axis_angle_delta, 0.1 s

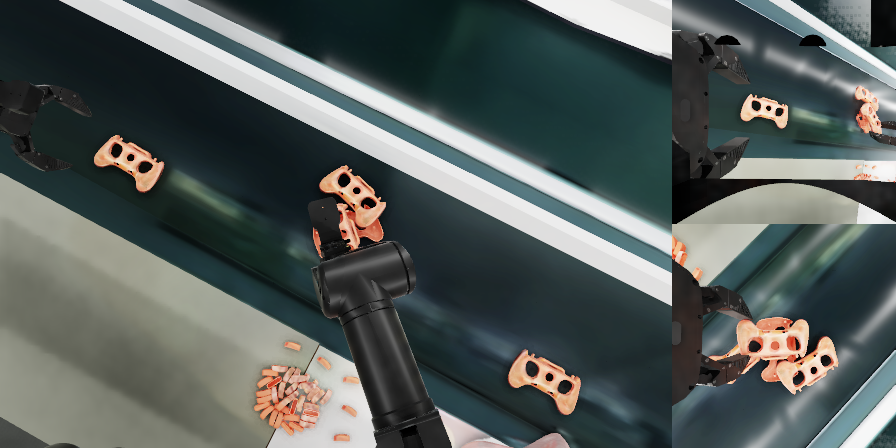R 503 -61 41, 7 6 -100, 78 -63 1, 69. L 397 507 99, 14 -38 -91, -95 -32 -1, 102. Camera 445 -85 1050, 12 8 -99, 58 -81 0

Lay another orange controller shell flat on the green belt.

right position: 0.3 0.1 2.8; rotation: 0.36 -0.92 0.14 0.6; gripper: 3.6
left position: 0.0 0.0 0.0; rotation: -0.05 -0.84 -0.55 0.1; gripper: 10.1
